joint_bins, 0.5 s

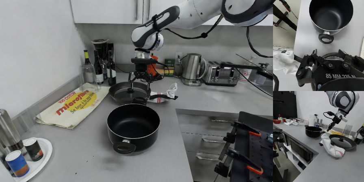R joints -13 54 6 -67 13 105 40, 688 -37 144, -22 35 -91, 81 59 3, 87. Camera 277 540 497, 54 -71 -45, -79 -61 1

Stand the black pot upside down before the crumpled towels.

126 127 130 121 137 125 139 255
